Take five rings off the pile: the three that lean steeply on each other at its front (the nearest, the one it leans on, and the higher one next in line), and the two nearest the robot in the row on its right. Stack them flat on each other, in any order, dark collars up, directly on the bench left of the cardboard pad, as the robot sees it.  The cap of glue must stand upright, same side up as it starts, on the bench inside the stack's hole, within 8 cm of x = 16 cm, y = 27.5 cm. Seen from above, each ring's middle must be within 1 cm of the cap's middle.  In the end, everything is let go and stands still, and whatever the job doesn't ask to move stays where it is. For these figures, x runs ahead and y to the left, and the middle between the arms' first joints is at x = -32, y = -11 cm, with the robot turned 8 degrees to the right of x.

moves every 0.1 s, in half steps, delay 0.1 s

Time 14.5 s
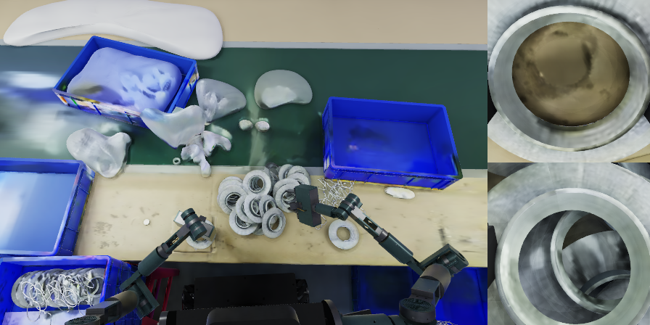C564 R545800355451576543485444581071e651753276 L451807320500600500592500460071e399776266

R505410491486506503500 L471460508500480500500
R486390486476508506500 L453466512500468500500
R430414482470510512500 L437480515500458500500
R384450478463514514500 L428494516500450500500
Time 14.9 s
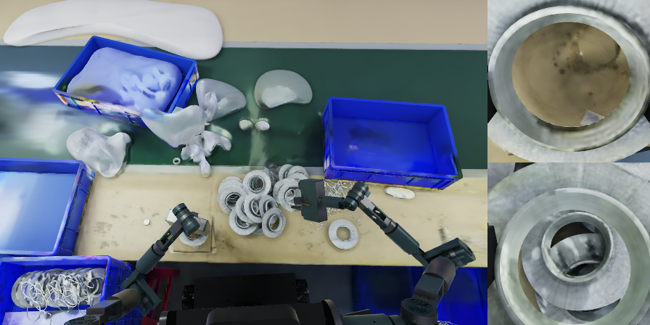C564 R543782352451580534491456589071e649748284 L444800322500600500597500476071e400775267

R363478466466510511500 L423500516500448500500
R360492463478506509500 L422500514500448500500
R363504455480504508500 L422500514500446500500
R364504453480504508500 L423500516500446500500
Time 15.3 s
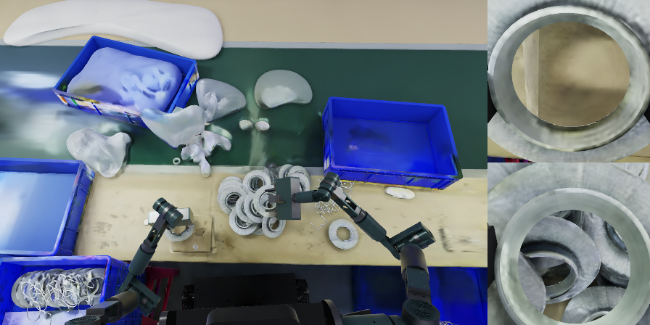C564 R516778345447582520500477597071e625753296 L428799325501600501599499516071e398776263

R367508455481504506500 L426500515500448500500
R367510455483504506500 L426500515500448500500
R367520450485504505500 L423500516500448500500
R373530452488502504500 L423500516500448500500
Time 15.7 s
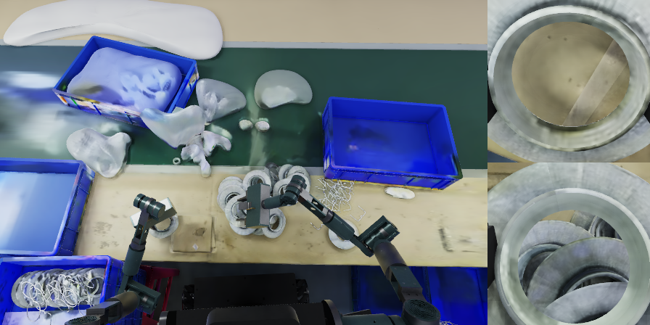C564 R489781335444582511505490599071e601757298 L411799329500600501585499553071e397777261

R373542450490500503500 L424500514500450500500e509498504
R378548450493502502500e398514464 L429502514500452500500e509496505
R391552455493502502500e410510462 L451526512500466500500
R395552454492500504500 L465548508500478500500
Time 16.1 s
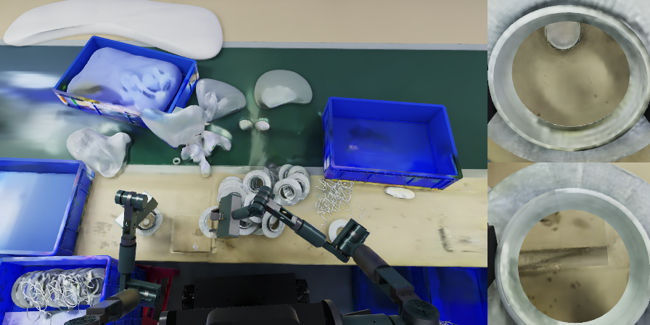C564 R462790326443582507507496600071e581759293 L395800332500600501560499580071e397776261

R430560470 L483548500500490500500
R462562482 L494540498
R485550490 L499530497
R496536494 L501522498
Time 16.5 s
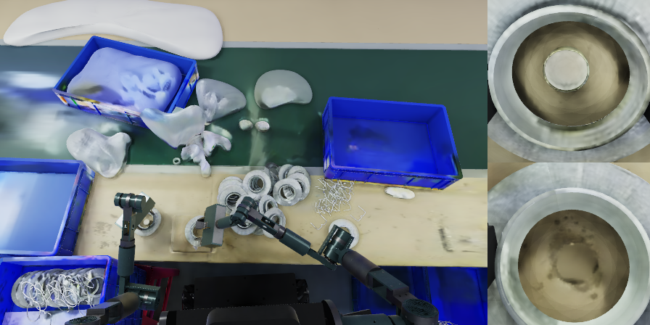C564 R450803321442582505507499600071e571760288 L393809333500600501555499584071e397778258

R500524500e507496509 L500514500
R500516500e508492514 L498510499
R501506503 L501504498
L501502498
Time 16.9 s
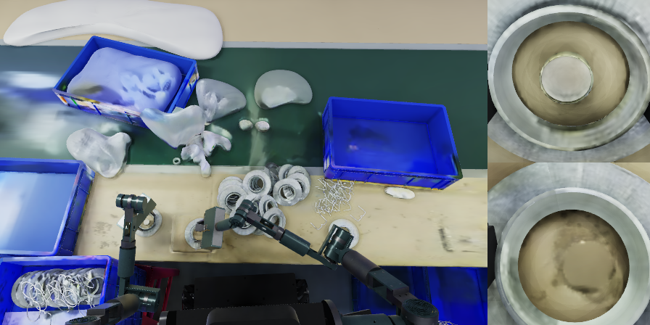C564 R449807320442581505507499600071e571760288 L392812333500600501555499584071e397778257

hold
hold
hold
R500500500498502499514 L500498500500500500514
R500500500498500499510 L500498500500500500510
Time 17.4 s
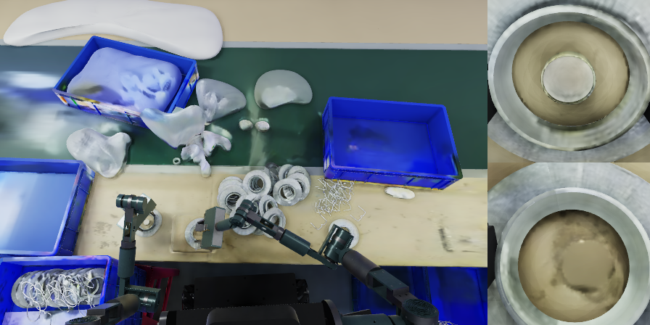C564 R449808321442581505507499600073e571760288 L392812333500600501555499584074e397778256

R500490500 L500492500
R502482501 L500486500
R509460504 L504468500
R519442507502500501500e523484530 L509452499500504500500
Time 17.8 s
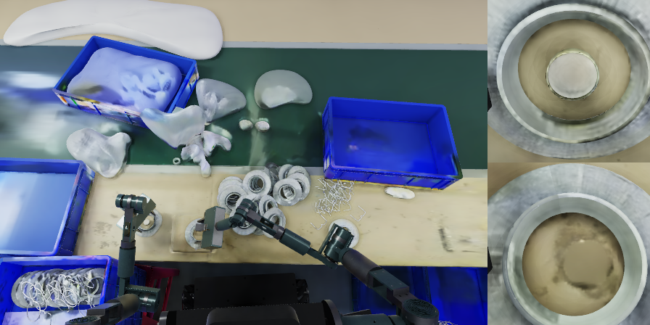C564 R450805320443582504506500600080e572759290 L392810332500600500555500584080e397778257

R548434520507496505500e555488536 L533448497500522500500
R575434532510492508500 L556452493500538500500
R595442542511492511500 L573470489503548499500
R612452548514490509500 L582482486503554499500
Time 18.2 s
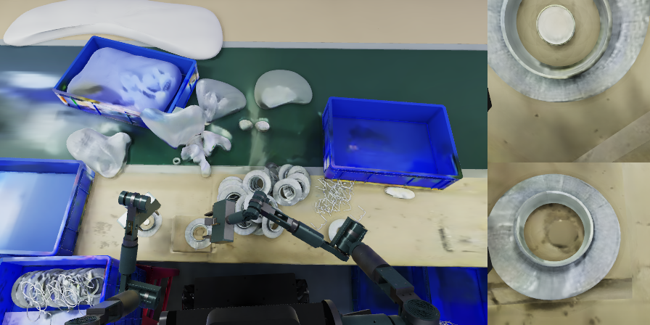C564 R461791325438578505503495600080e585758295 L400800331499600501570500571080e397777261

R618462544514488509500 L583486484500556500500
R619464540515488512500 L581488483500556500500
R630480523516488514500e634514462 L581488483500556500500
R634492507520486514500e641514442 L581488483500558500500
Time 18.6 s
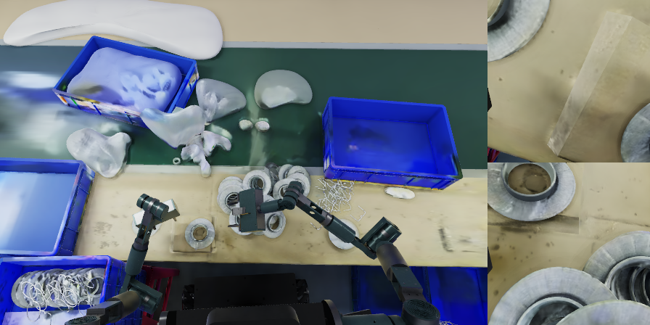C564 R486781333430571508494483598080e611758295 L418797327500600501593500536080e399776263

R637504494520486514500 L580486485500556500500
R636508480520484516500 L581486483500556500500
R632518479520484516500 L578488484502554501500
R629524480520484516500 L576488486502552501500
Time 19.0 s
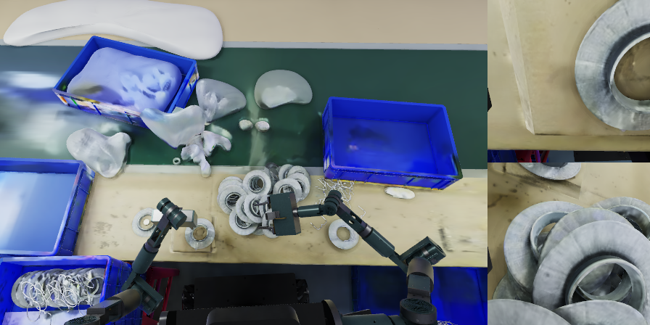C564 R513780330420559508484466593080e640758280 L436795323500600501600500494080e401775266

R608538485519484513500 L566500488500544500500
R590550489517486513500 L557510489500538500500
R566550495513490511500 L535524492500524500500
R548546499508492507500 L518536496500512500500
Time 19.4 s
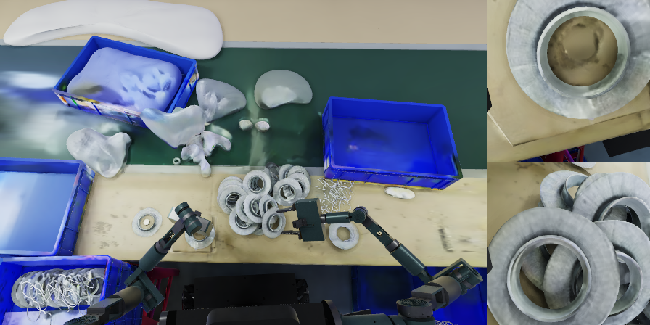C564 R534787326413549506478450584080e658754263 L450796321501600501593500463080e403774269

R528532500505496504500 L508530496
R517520500503498503500e497512480 L501518498
R507508498 L498508499
hold
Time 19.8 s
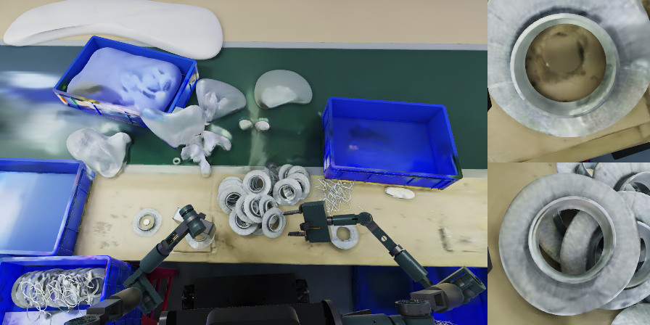C564 R540793326411546505477446581080e659755257 L452801320501600501591499459080e402774268

Le493496506
Le493496506
hold
hold
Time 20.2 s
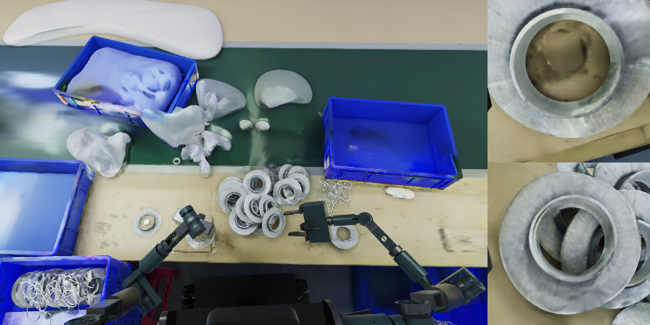C564 R540793326411545505477446581080e658756257 L451801320501600500591500459080e401774268

hold
R489504500497500501500 L500506500
R478508500496500500500 L498512499
R460518504492498499500 L496522499
R444526507487498500500 L496530499
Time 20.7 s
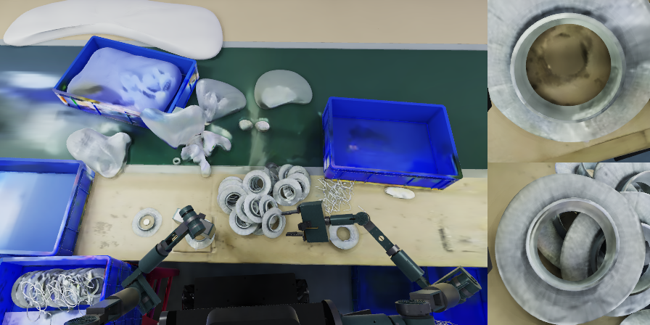C564 R537795327411545503477448582080e656757258 L451803321501600501591499459080e400774268

R455524511494500500500 L496528499
R472522511 L498520499
R485518507 L498514499
R489512502 L499510497
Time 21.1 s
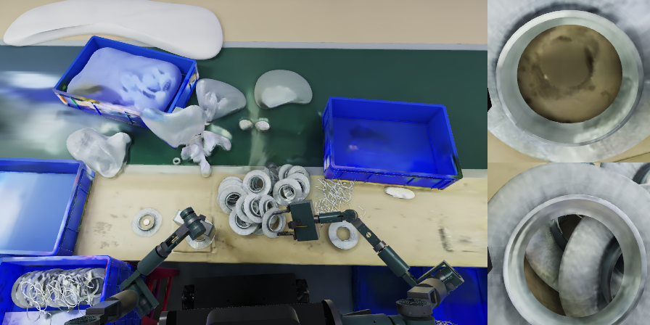C564 R529800328411546501476452585080e649762262 L451808321501600501591499459080e399775266

R495506502 L501506498
hold
hold
hold
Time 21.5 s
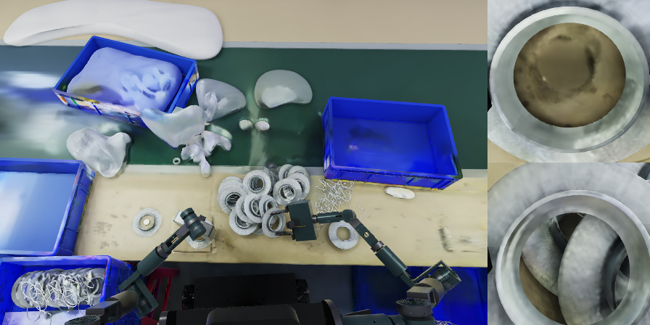C564 R528801329411546501476452585080e647763263 L451809320501600501591499459080e398776265

R500500500500500500495 L500500500500500500495
R500500500500500500495 L500500500500500500495
R500500500500500500492 L500500500500500500492
R500500500500500500492 L500500500500500500492
R500500500500500500492 L500500500500500500492
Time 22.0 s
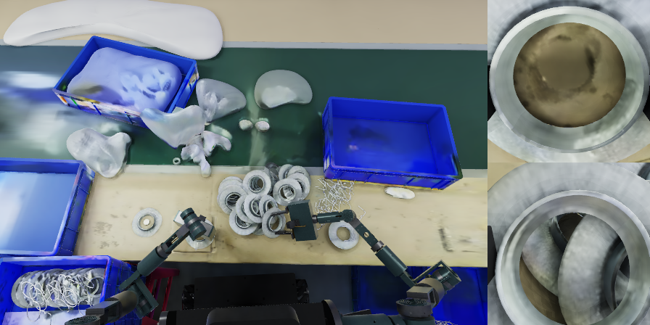C564 R528801329411546501476452585072e647763263 L451809320501600501591499459072e398776265

R500500500500500500492 L500500500500500500492
R502500501500500500492 L500500500500500500492
R500500500500500500495 L500500500500500500495
R500500500500500500495 L500500500500500500495
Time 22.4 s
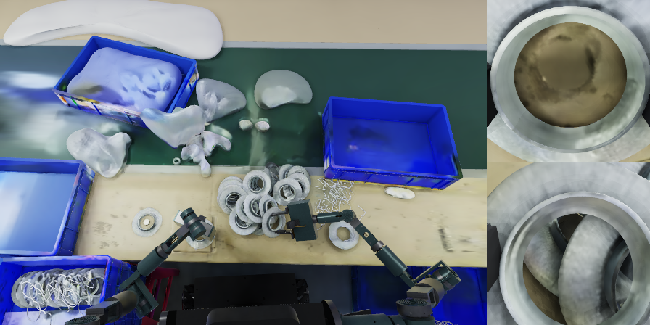C564 R528801329411546501476452585068e647763263 L451809320501600501591499459069e398776265

R503490499498500499506 L500492500500500500506
R505482498 L500484500
R513460494498502499500 L495470502500496500500
R520438492497504497500 L490454503500492500500
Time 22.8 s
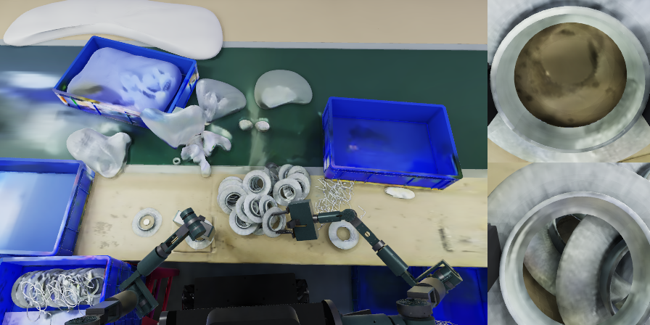C564 R528798328411546501476453585068e649761264 L450807320500600500592500460069e398775266

R504418489492510488500 L467458509500478500500
R485400484484516481500 L445466516500464500500
R435422491476524472500 L428482516500452500500
R391456500472530466500 L423496518502446501500
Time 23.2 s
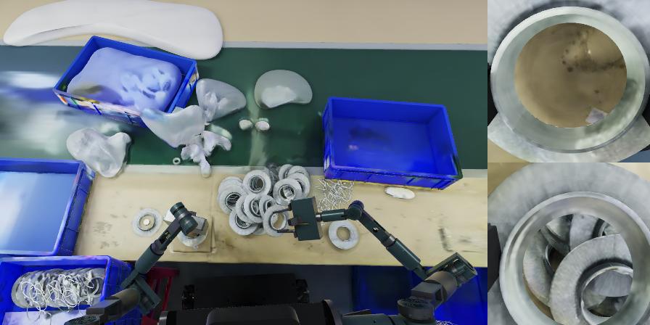C564 R527782326418556504481466592068e651754272 L442799322501600500598499479069e399775267

R365472513474526471500e343526618 L419500517500444500500
R363490524479522477500e324520599 L422500516501444498500
R361502525480520480500 L419500517500444500500
R364510520482516480500 L422502516500446500500
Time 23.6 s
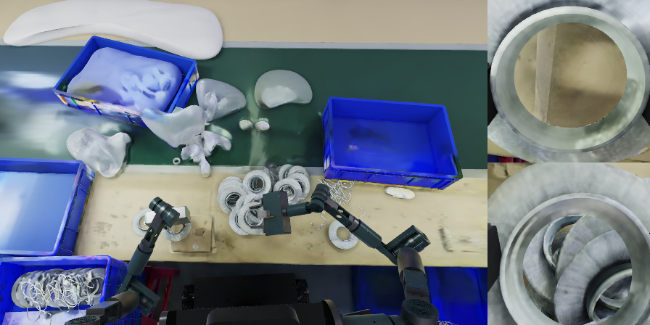C564 R501779330434574507496487599068e623756293 L425798326501600501598499521069e397776263

R364522503487512484500 L419500517500444500500
R368530483489510489500 L420500515500444500500e510500497
R375542464492506493500e372506482 L421500517500444500500e511498500
R381550458495504496500e387508471 L425500517499448497500
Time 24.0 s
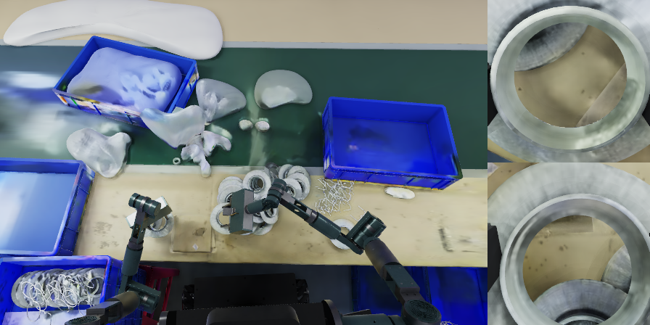C564 R474786330443582505505497600068e592755300 L407799329500600501580499560069e397777261

R389552454494502498500 L430508515500454500500
R406550461495502496500 L440516512500460500500
R436552472 L463528508500476500500
R463558480 L482538504500490500500
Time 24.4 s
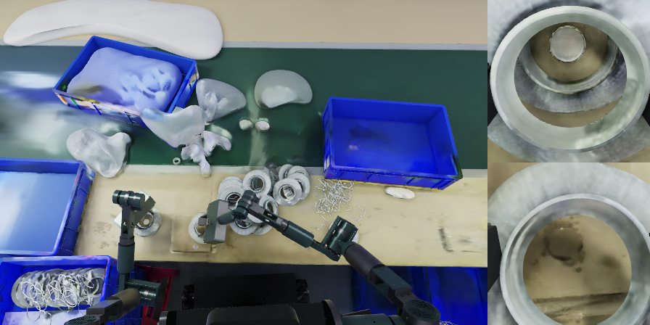C564 R452797323445584504507499600068e572755294 L393801332500600501557499582069e397776261

R486550491 L494532500
R496536494 L499526497
R498522499 L501518498
R500516500e504494508 L499510497
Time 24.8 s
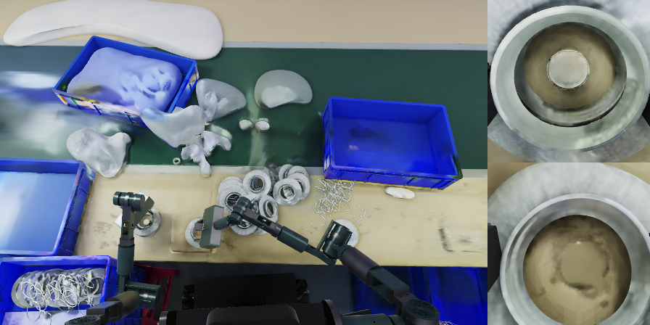C564 R449806321445584504507500600068e569756291 L392807333500600501555499584069e397777259

R500506500e505494510 L498504499
R502504501
hold
hold
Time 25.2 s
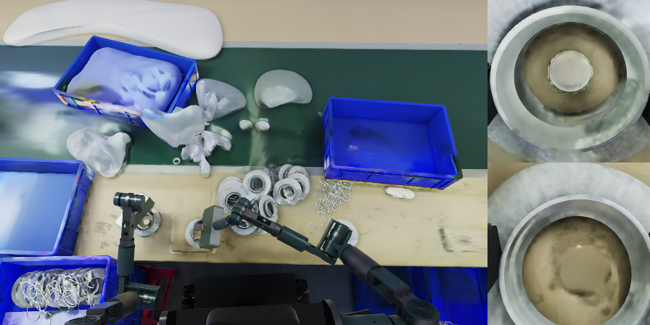C564 R448807321445583504507500600068e570756292 L392808333500600501555499584069e397777258

R501500498500500500514 L500500500500500500514
R503500499500502500513 L500498500500500500511
R502488501 L500490500
R502478501 L500484500
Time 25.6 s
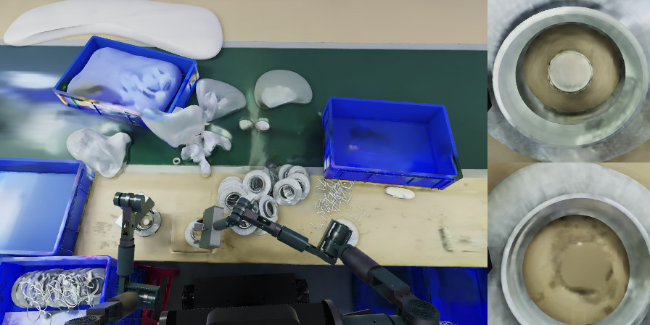C564 R449807321445584504507500600080e570756292 L392808333500600501555499584080e397777259

R513456505497502501500 L509464499500504500500
R524434509497504503500e528486528 L518444498500510500500
R560428527496514509500e569502528 L547450494502530501500
R592432541494524515500 L573464489502548501500
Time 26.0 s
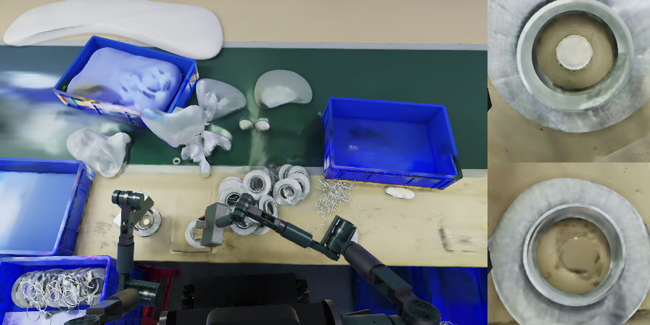C564 R453796322443582504510502599080e575755295 L394800332499600500560500580080e397776262

R611444546491528518500 L585478485500556500500
R624452551490530520500 L590488482500562500500
R632462552490536522500 L591492480500564500500
R634470546487540523500 L590494482500562500500
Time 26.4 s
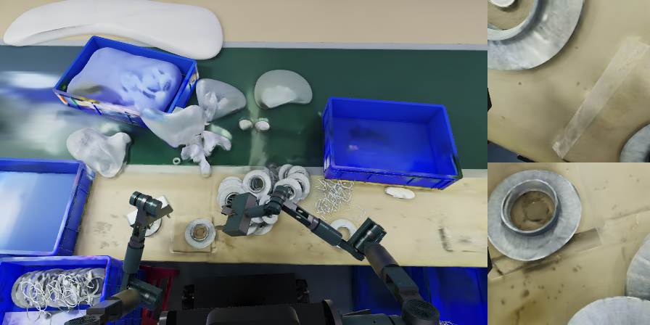C564 R477784332434574512530512595080e600760294 L413795329499600501588500547080e398776264

R640486537482546530500e628546409 L590494482500562500500
R643502534481552533500e628546381 L588492482500562500500
R642512525480554535500 L588492482500562500500
R638520520479554533500 L585492483500560500500
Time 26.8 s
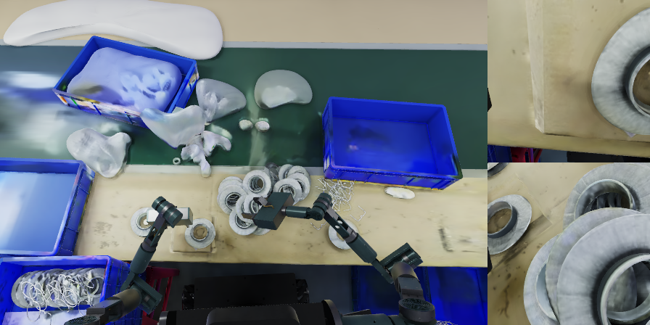C564 R505780340424559529555534576080e626768275 L432794324500600501600500501080e400775266

R619532513481550529500 L579500483500552500500
R599544505483544528500 L570508485500544500500
R575546498487534523500 L547526490500530500500
R555548495489526517500 L528540493500518500500
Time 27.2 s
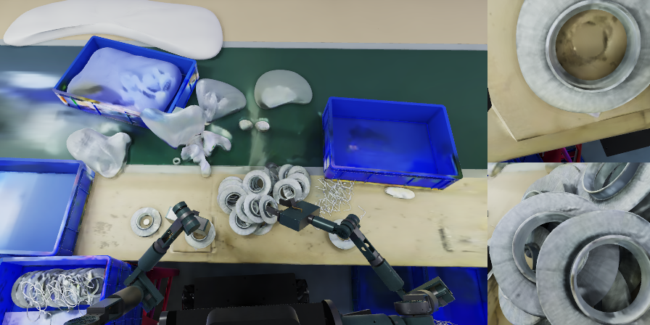C564 R528785344426546549567556548080e642770251 L448795321500600501594500465080e402774269

R533534493491518512500 L511532498500508500500
R519522494493510506500 L501520498
R508510496 L498510499
hold
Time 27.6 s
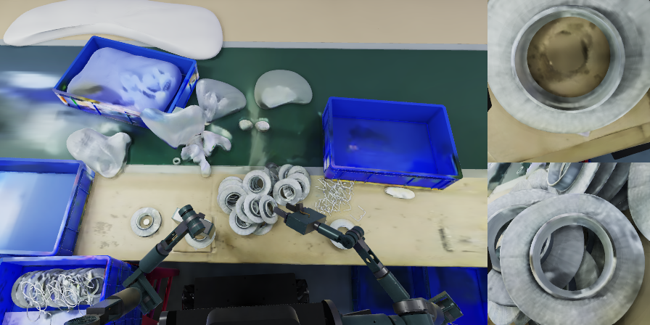C564 R535791343429543555567563538080e645770240 L451801320501600501592499460080e401774268

hold
hold
R490504503 L500506500
R482510508499498497500 L499512502
R469522514498496495500 L497522503
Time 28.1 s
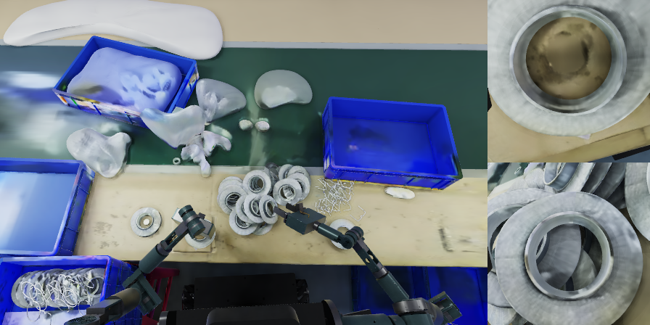C564 R534792344429543555568564537080e643770241 L451802321501600501592499460080e401775268

R456532520500496496500 L499530502
R460528511 L498528499
R471522502 L498522499
R483516500 L500514500
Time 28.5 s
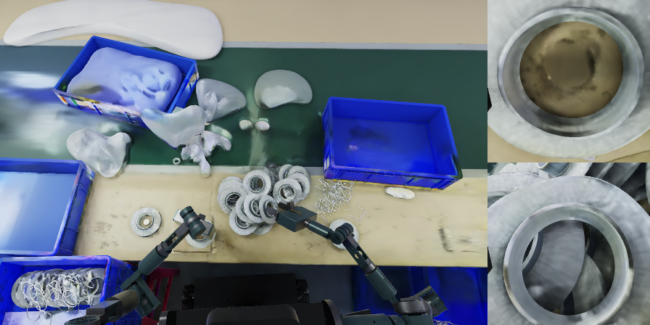C564 R527798346429546554569562538080e636774244 L451807321501600501592499460080e399775266

R487510500 L500508500
R494504500 L500504500
hold
hold
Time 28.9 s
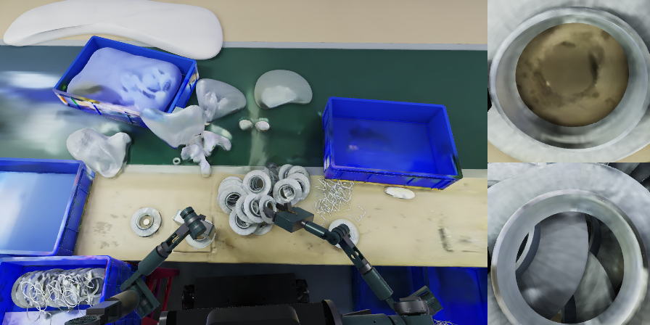C564 R525800346429546554568562538080e634775244 L451809321501600501592499460080e399776265

hold
R500500500500500500495 L500500500500500500495
R500500500500500500495 L500500500500500500495
R500500500500500500492 L500500500500500500492
R500500500500500500492 L500500500500502500492
R500500500498500499492 L500500500500502500492
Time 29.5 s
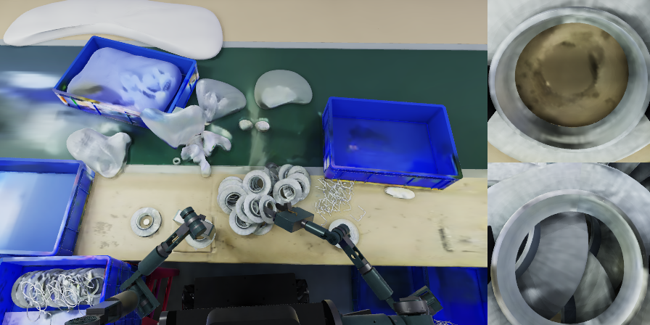C564 R525800346429546554568562538072e634775244 L451809321501600501592499460072e399776265

R500500500500500500492 L500500500500500500492
R500500500500500500492 L500500500500500500495
R500502500498500499495 L500500500500500500495
R500500500500500500495 L500500500500500500506
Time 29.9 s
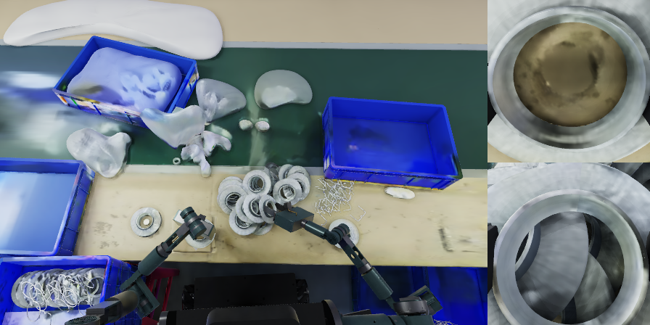C564 R525800346429546554569562538068e634775244 L451809321501600501591499460070e399776265

R503490499501500498506 L500492500
R508480496 L500486500
R513452494503496499500 L498466499
R518432492504490495500 L496450500500498500500
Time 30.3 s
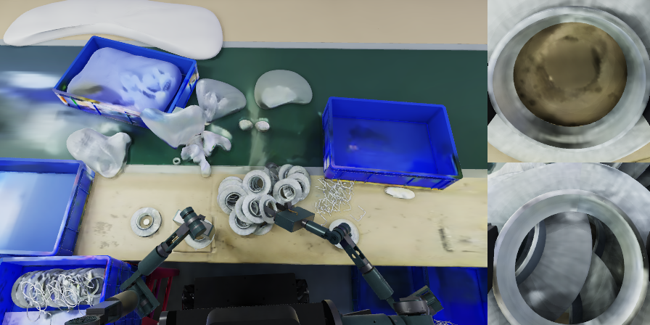C564 R525797345429546553569561539068e635774246 L450807321500600500591500459070e399775266

R500420487510474485500 L476444508500482500500
R480410486516460474500 L455442513500468500500
R451430488522452470500 L434464516503454499500
R430456493525446469500 L423490518502446501500
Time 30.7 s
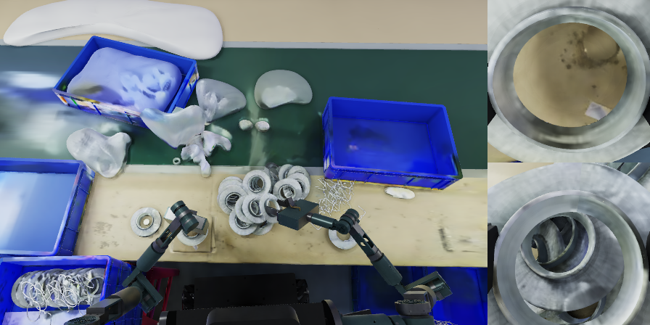C564 R523781342425553540566548559068e639769260 L443796322500600500597500476070e401774268

R411480486521446467500 L418500514500444500500
R395486484523446466500 L417500516500442500500
R379498476523444468500 L420500515500442500500
R369506472521444467500 L420500515500442500500
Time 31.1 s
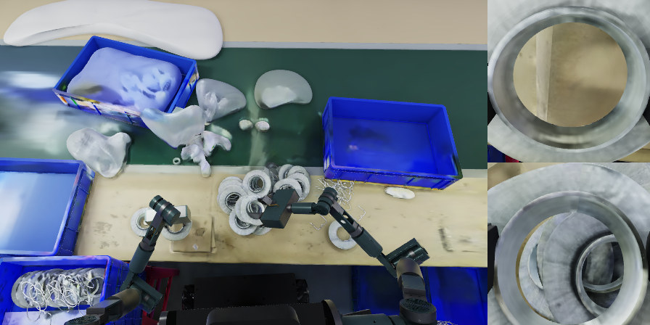C564 R504778338429567519543521588068e624763285 L426795326500600501598500518070e399775265

R369518468516456474500 L420500515500444500500
R370528466513466481500 L420500515501444498500
R370540454509476486500 L419500517501442498500
R373544450505484491500e379500487 L419500517500444500500
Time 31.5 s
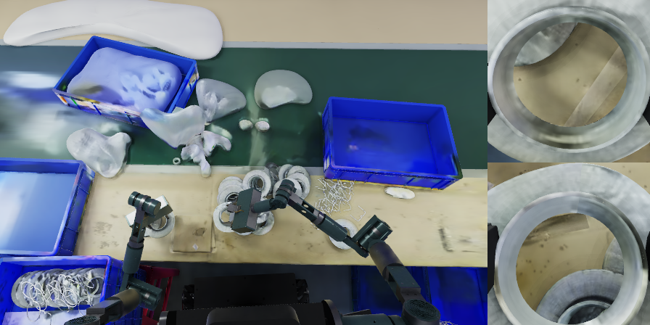C564 R476784331438578507517505598068e597757298 L408795329501600501581499558070e398776263

R385548453502488494500e391502476 L429506514500452500500
R393552456502490494500 L438512513500458500500
R425554466501492496500 L461528507500474500500
R455562479 L482542504500490500500
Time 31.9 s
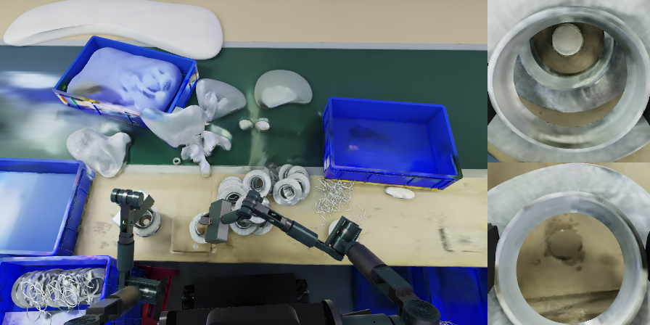C564 R453795323442581504509501600068e576756295 L394797332500600501557499582070e397775263

R482552491 L492536499
R496538494 L497524497
R499526497 L501516498
R501518498 L501512498
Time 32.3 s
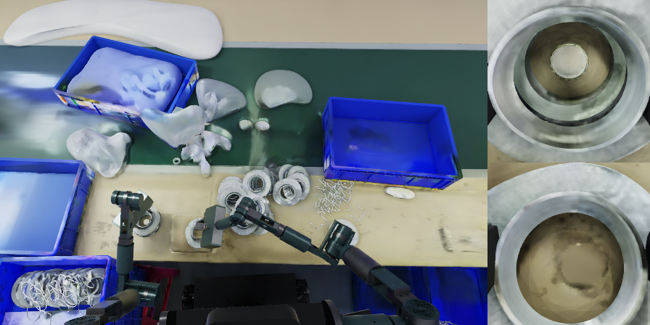C564 R449805321442581504508501600068e572757291 L392803333500600501555499584070e397777261

R502506501e504494508 L500506500
Re503492510
hold
hold
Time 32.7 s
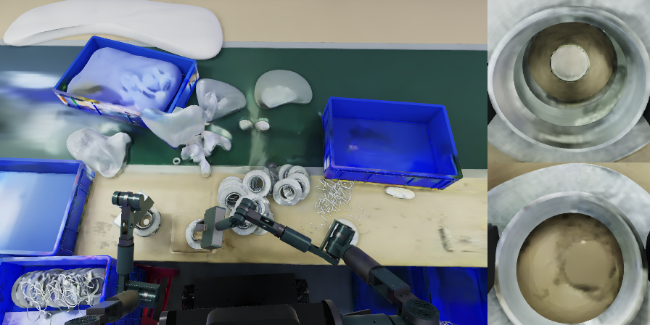C564 R449807320442581503507501600068e572757292 L392804333500600501555499584070e397777260

hold
R500500500501500498514 L500498500500498500514
R498500499501500498513 L500498500500498500511
R500488500 L500488500
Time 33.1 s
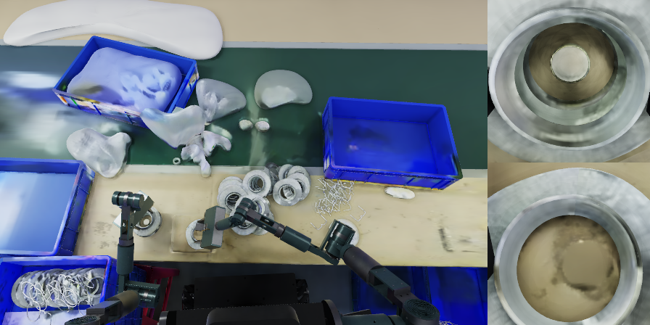C564 R449807321442582504508501600078e572757292 L392804333500600501555499584078e397777260

R502480501 L500478500
R513456505501500503500 L516456497500510500500
R524438509 L532438495500520500500
R557432525500500506500e563492532 L563454492500540500500
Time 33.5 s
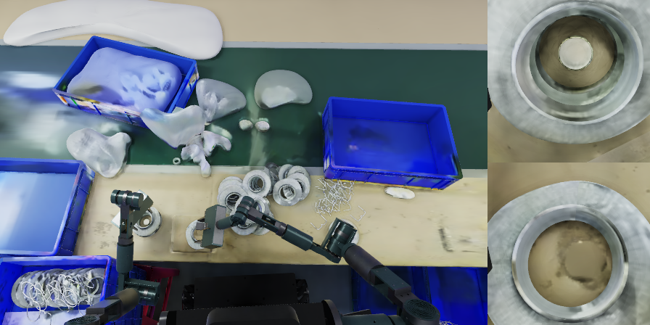C564 R451800321442581504507501600080e576756294 L393798331499600500558500581080e397776262

R587432537500500511500e594500529 L588478486501558498500
R613448551502502511500 L599492481501566498500
R621458554501502515500 L599498480500568500500
R627466554499502519500 L599498480499570502500
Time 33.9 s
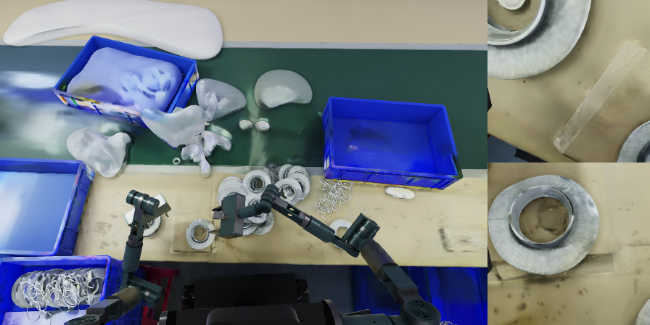C564 R470786328434575503507502600080e594757297 L412793329500600501587499549080e398775265

R631476555501502520500 L597498481502570501500
R634488552500504528500e624530437 L599498480500568500500
R632502547498504533500e611536415 L598498479500566500500
R622516535497504531500 L592502481500562500500
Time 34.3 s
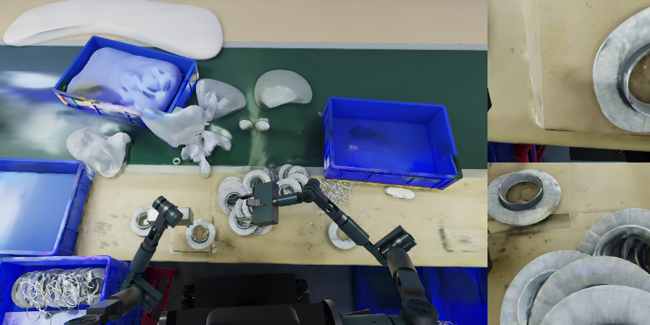C564 R496779339420560504507503600080e620761289 L433793324500600500600500498080e400775267

R607520527498502529500 L583504484500556500500
R587522513497502525500 L560524488500540500500
R570524507497504518500 L541542494502524501500
R545518500500502513500 L518536496499510502500
